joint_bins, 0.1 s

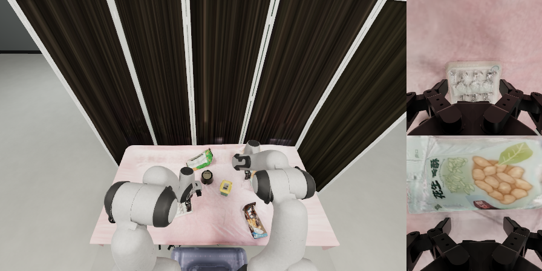R joints -1 34 0 -112 0 144 38, 609 -265 22, -3 0 -100, -99 -10 3, 85. L joints -3 12 -11 -149 8 152 6, 382 146 25, -15 6 -99, -95 -29 12, 85. Camera -67 40 1153, 68 0 -73, 0 -100 0

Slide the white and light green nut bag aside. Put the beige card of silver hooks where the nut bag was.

124 127 128 126 128 129 124 255 122 127 134 122 143 140 114 255
